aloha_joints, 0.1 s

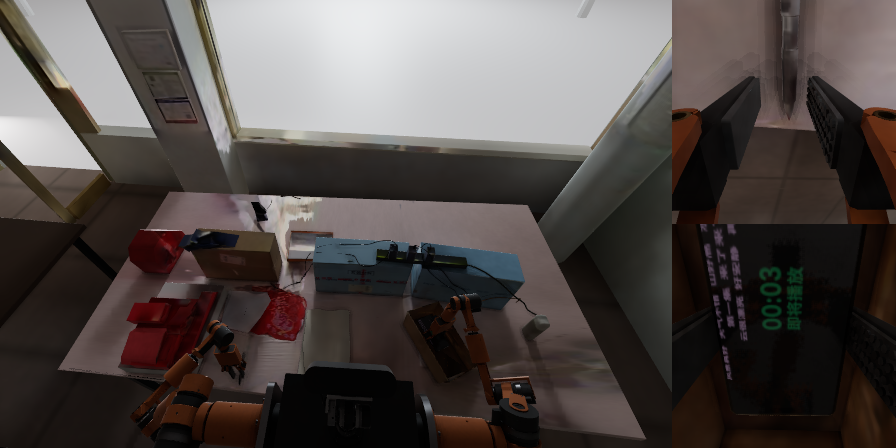R joints 130 -64 -109 -75 34 108 -14, 442 -393 59, 0 0 -100, 42 -91 0, 69. L joints -81 -53 113 -117 -41 100 -40, 245 462 28, -24 -9 -97, 10 -99 7, 32. Camera -95 13 1419, 66 4 -75, 6 -100 -1
[-1.419, -0.932, 1.974, -2.039, -0.720, 1.745, -0.703, 0.44, 2.276, -1.124, -1.910, -1.315, 0.589, 1.890, -0.250, 0.95]

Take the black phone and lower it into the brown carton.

[-1.416, -0.939, 1.978, -2.021, -0.711, 1.729, -0.694, 0.47, 2.244, -1.136, -1.933, -1.245, 0.572, 1.790, -0.271, 0.69]
